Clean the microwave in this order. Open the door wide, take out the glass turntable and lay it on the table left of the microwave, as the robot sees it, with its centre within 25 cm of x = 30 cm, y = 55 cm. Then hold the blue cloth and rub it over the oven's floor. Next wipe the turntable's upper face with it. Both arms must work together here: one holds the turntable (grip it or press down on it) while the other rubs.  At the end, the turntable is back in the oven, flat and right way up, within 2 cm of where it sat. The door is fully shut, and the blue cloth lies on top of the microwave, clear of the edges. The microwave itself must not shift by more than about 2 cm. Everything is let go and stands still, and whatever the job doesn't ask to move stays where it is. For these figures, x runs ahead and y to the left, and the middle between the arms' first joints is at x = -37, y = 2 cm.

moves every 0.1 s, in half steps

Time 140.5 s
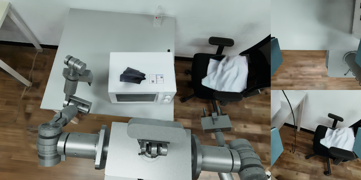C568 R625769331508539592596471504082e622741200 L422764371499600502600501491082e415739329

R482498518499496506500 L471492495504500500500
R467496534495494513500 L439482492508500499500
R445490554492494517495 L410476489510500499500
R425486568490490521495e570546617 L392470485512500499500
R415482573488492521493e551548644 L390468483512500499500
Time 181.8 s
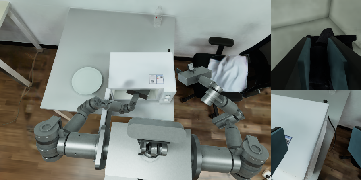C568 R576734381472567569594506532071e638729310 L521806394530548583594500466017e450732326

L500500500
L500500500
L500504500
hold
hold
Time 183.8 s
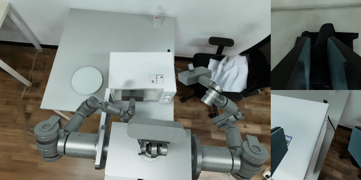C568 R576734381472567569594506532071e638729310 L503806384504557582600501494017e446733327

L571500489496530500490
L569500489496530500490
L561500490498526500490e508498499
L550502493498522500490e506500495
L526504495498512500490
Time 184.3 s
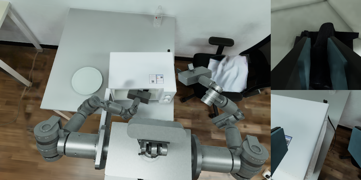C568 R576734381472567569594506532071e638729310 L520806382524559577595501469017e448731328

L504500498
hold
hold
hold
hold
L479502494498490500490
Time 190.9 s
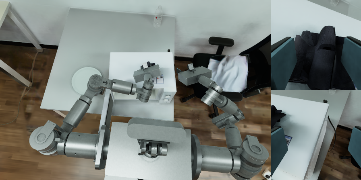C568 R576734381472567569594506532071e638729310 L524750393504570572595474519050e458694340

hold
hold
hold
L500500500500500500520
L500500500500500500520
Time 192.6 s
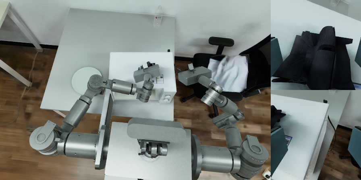C568 R576734381472567569594506532071e638729310 L524750393504569572595474519082e458694340

L500494500
hold
hold
hold
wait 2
L498474500
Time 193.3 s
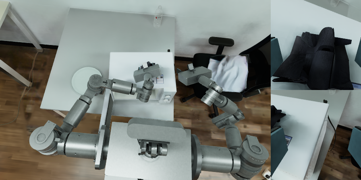C568 R576734381472567569594506532071e638729309 L524749393504570572595474519082e457692341

L496448500
L486442501498502502500
L478444502498504504500
Re484510500 L448464499493512509500
Re482512500 L421488496486518516500
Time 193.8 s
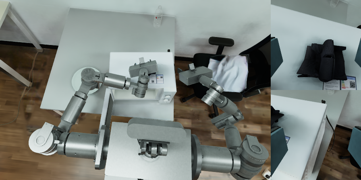C568 R578734381473566569595506532071e637730309 L515737392505573568597481514082e448684345

R496500498 L391498497484522518500e391468533
L377498495482526520500e372466529
L365498496484528522500
L367502494486528520500
L367510494490528517500
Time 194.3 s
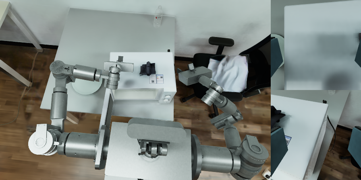C568 R577734381472566569594506532071e636730309 L482738390505584555599501488082e415679350

Re484510500 L369512493492530517500
Re482512498 L364518490494530519500
L366520490496528519500
L368524489496528519494
L368528489498526518494
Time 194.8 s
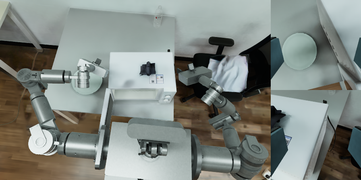C568 R577734381472566569594506532071e633732309 L447743387506587548590517459079e382682340

R470506503500502498500 L372540485498526520493
R440510506502504498500 L374550485498526520495
R408514505504506498500e411512515 L394572487498524522495
R394518507502508498500e395508513 L413588491500520524500
R378520506502506498500 L444610488507524529494e483572468
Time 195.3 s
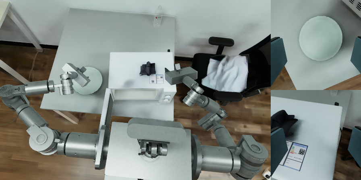C568 R560737383477566572596504527071e618733312 L421758384500588548573532440073e363689325

R378518508504506496500 L464622486513526533495e500586478
R384518508504506496500 L481620474517526530494
R392520507502508496500 L487610471521526530495
R412512505502506498500 L491604467523526530500
R430510503502504498500e449470509 L492602463525526530500
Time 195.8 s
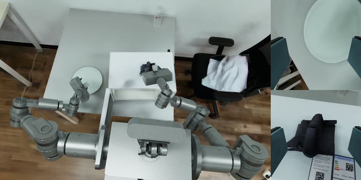C568 R530743385484564575598500521071e593729313 L415786380490574567543564436066e365711319

R462504500e479474514 L494598460523526528500
R494498503 L494592460525526528500
L494582462523524526500
L495570468518522522500
Re509488511 L497550474514516515500
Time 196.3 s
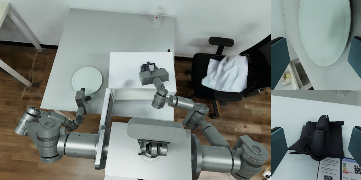C568 R526743386485564575598500520071e591725315 L413810371492552585508585448066e372729312

Re511486513 L498536480511512511500
L499518490505506506500
L500506496
hold
hold
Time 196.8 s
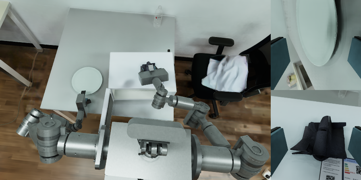C568 R525743386485564575598500520071e591724316 L413813369493549587503587451066e374732310

R507500507500492500500
R514500517500484500500
R523500526500480500500
R525500530500478500500
R523500526500482500500
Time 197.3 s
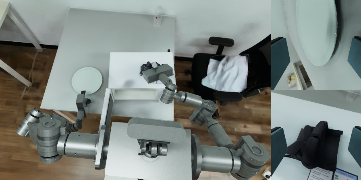C568 R529743391473564572593499536071e602724319 L413813369493549587503587451066e374732310

R518500520500486500500
R511500511500494500500
R504500504
hold
hold
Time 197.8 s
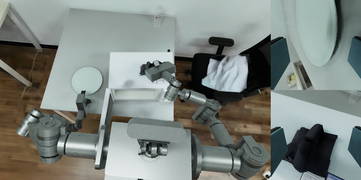C568 R531743393470564571592499540071e606723319 L413813369493549587503587451066e374732310

R493512509500498500489
R486524520500498500489
R482534524498500500482 L502512516
R480540524500500500486 L501524532
R487540515500500498491 L502522536
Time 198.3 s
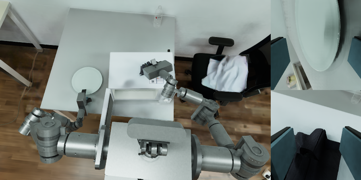C568 R528750399469564571592499540050e603724319 L413816373493549587503587451066e376733312

R495540507498500498495 L499516532
R498532502 L499510526
R500528498 L500506522
R500518500500500500460 L500506520
R502508500500500500460 L500506520
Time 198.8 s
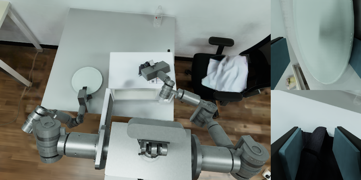C568 R525753400467562572591499542027e602726317 L413819380494549587503587451066e379733314

R506512497496502500466 L499502512
R506504497498502500483
R506506497498502498486
R514514497496502498490
R506504499500500498490
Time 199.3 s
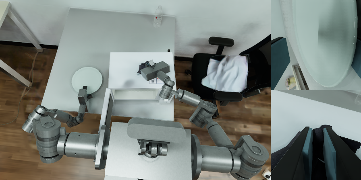C568 R525753399467562571591501542011e602726317 L413819381494549587503587451066e379733315

R504506500500500498490
R504508500
R506506499
R504506500
R504506500
R504506500
R504506500 L498500502
R504506500 L498502504
R504506500
R504506500 L500500504
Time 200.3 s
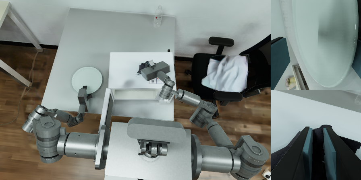C568 R525753399467561571591501542011e602726317 L413820381494549587503587451066e379733315

R506506499 L500500504
R506506499 L500502504
R504506500 L500502504
R504506500 L500502504
R504506500
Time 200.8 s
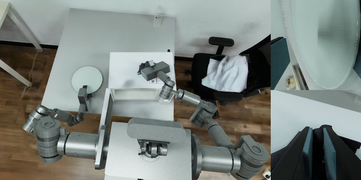C568 R525753399467561571591501542011e602726317 L413820382494549587503587451066e380733315

R504506500 L500500502
R504506500 L500502504
R504506500 L498502504
R504506500 L498502504
R504506500 L500502504
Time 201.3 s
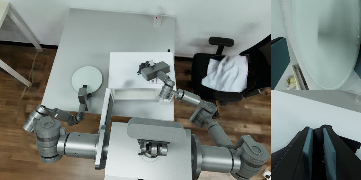C568 R525753399467561571591501542011e602726317 L413820383494549587503587451065e380733316

R504506502 L500500500
R504506500 L500500500
R504506500
R506506499
R506506499 L500500500500500500486
R504506500 L500500502498500500485
